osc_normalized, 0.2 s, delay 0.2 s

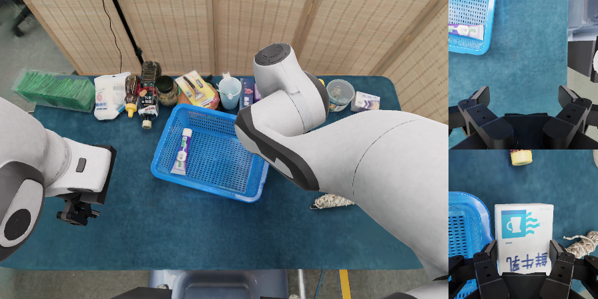R 553 -183 157, -9 -30 -95, -17 -94 31, 60. L 329 250 314, 0 1 -100, -100 0 0, 85. Camera 231 -21 843, 37 3 -93, 7 -100 0

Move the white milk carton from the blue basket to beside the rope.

[0.010, -0.117, -0.042, 0.005, -0.001, -0.001, -0.06, 0.000, 0.000, 0.000, 0.000, 0.000, 0.000, -1.00]
